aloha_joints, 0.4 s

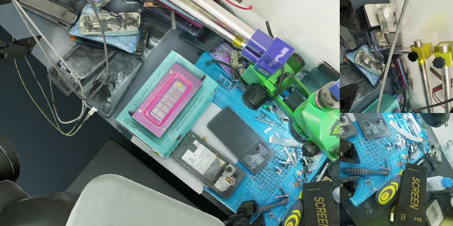R joints 17 -50 51 -137 -65 -15 -77, 249 -181 27, 57 -13 -81, -49 -85 -21, 23. L joints 33 8 61 -139 2 44 -76, 268 450 186, 76 -30 -58, -37 -93 0, 92. Camera 172 15 1073, 12 10 -99, 62 -79 0
[0.574, 0.141, 1.062, -2.426, 0.030, 0.772, -1.329, 1.00, 0.303, -0.879, 0.893, -2.396, -1.139, -0.260, -1.337, 0.25]

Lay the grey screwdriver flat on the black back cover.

[0.574, 0.141, 1.062, -2.426, 0.030, 0.772, -1.329, 1.00, 0.311, -0.865, 0.889, -2.363, -1.136, -0.266, -1.311, 0.25]
